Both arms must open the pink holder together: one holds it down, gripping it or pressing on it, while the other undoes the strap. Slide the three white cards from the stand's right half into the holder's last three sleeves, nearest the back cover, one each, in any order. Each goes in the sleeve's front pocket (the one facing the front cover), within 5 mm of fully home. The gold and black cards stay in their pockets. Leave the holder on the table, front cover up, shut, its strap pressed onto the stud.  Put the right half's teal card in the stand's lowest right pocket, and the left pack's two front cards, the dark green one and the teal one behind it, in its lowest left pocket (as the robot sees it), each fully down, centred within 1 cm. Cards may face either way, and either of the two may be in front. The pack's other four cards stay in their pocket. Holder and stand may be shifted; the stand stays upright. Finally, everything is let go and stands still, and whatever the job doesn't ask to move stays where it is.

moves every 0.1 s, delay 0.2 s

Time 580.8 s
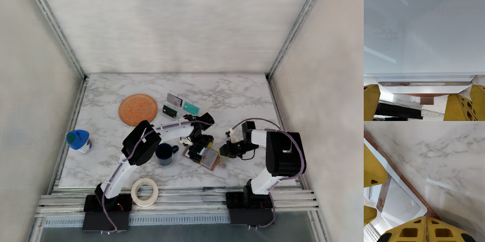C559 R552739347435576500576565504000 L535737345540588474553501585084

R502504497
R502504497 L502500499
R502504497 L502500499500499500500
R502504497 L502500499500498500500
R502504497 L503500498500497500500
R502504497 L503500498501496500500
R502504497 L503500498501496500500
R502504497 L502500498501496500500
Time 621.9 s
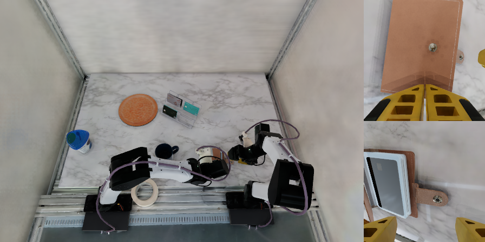C559 R567730337456590504589544493054 L544728330542579545587451506000

L501525499500500503500
L499524499499500504500
L499524499499500504500
L498524499499500504500
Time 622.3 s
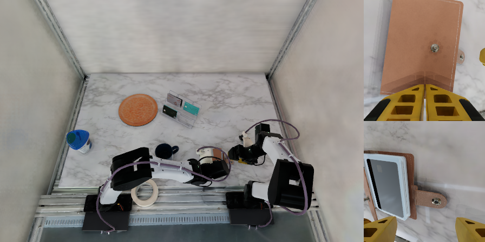C559 R567730337456590505590544494054 L544729330542578546586450505000

L498524500499500504500
L497521499499500504500
L497515499499500504500
L497508499
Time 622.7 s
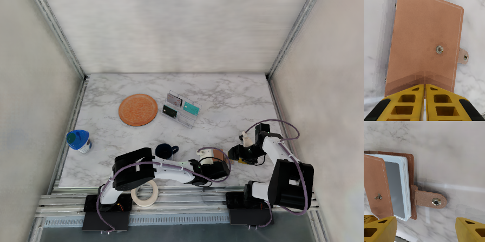C559 R567730337456590505590544494054 L545732330542579546587451506000

L497507499
L496507499
L496507499
L496507499
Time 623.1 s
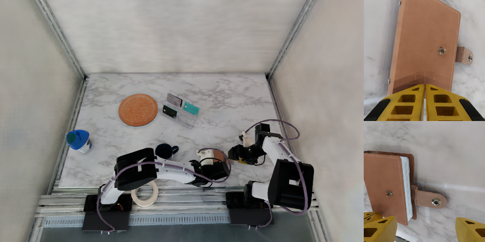C559 R567730337456590505590544494054 L545733330541579546587451506000

R497504500 L496507499
R495507500 L496507499
R495508501 L496507499
R495506503 L496507499
R495505504 L496508499
R496503504 L496509499
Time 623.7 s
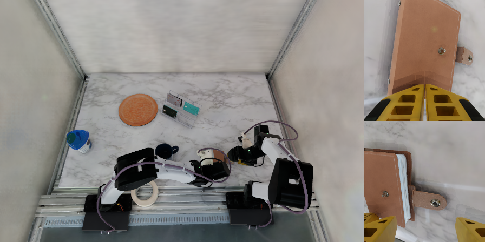C559 R567732336456590504590544494054 L545733330541579546587451506000

R497503503 L496509499
R498503503 L496509499
R498505502 L496509499
R498506502 L496509499
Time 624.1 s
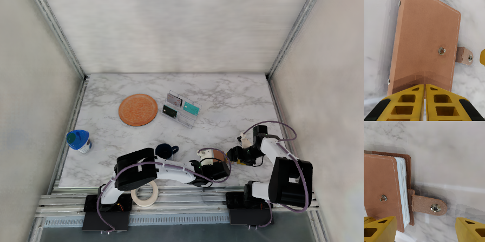C559 R566733337456590505590544495054 L545733330541579546587451506000

R498506502 L496509499
R498504502 L496509499
R498502503 L496509499
R498500503 L496509499
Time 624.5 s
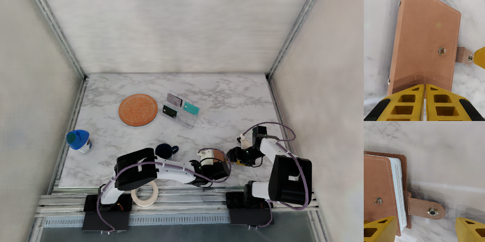C559 R566735337456590504590544494054 L545733330541579546587451506000

R498500502 L496509499
R498500502 L496509499
R498500501 L496509499
R498499501 L496509499
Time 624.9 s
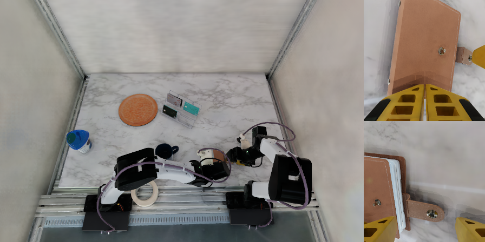C559 R566735337456590505590544494054 L545733330541579546587451506000

L496509499
L496509499
L496509499
L496509499
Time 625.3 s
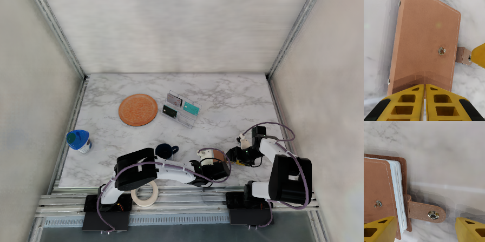C559 R566735337456590505590544493054 L545733330541579546587451506000

R498500501 L496509499
R497500500 L496509499
R496500501 L496509499
R496500501 L496509499
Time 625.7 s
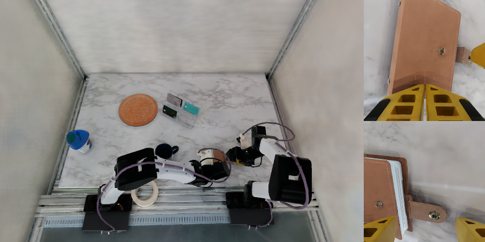C559 R565735337456590504589544493054 L545733330541579546587451506000

R495500501 L496509499
R495500501 L496509499
R495500500 L496509499
R495500500 L496509499
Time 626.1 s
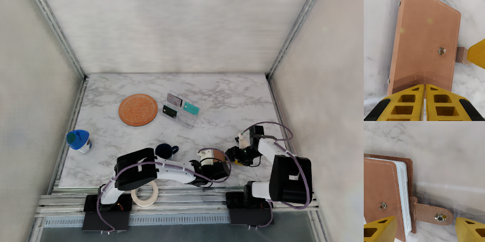C559 R564736337456590504590544493054 L545733330541579546587451506000

R496499500 L496509499
R496497500 L496509499
R497493500 L496509499
R497490500 L496509499
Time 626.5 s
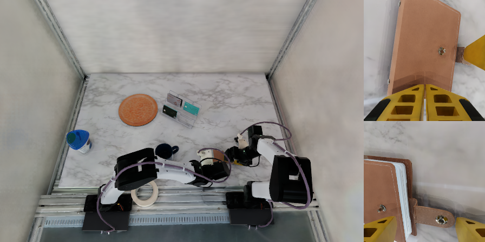C559 R563736338458590504590543492054 L545733330541579546587451506000

R496485500501500503500 L496509499
R496482500501500504500 L496509499
R494478500501501507500 L495509498
R492476500501502510500 L495509498
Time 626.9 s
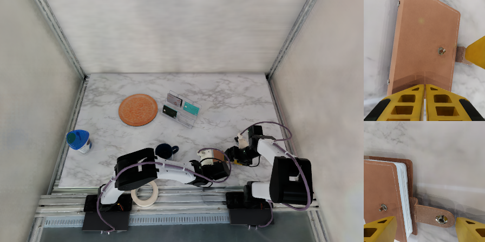C559 R563735338458590505590543493054 L545733330541579546587451506000

R487474501501503513500 L495509498
R482474502501503516500 L495509498
R478473503502503517500 L496509498
R474473503502503519500 L496509498
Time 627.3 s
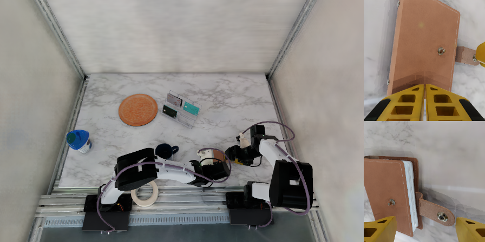C559 R563732338454588507588547490054 L545733330541579546587451506000

R476476505503504517500 L496509498
R476480505503504515500 L495509498
R476486505503503513500 L495509498
R477491504503503510500 L495509498
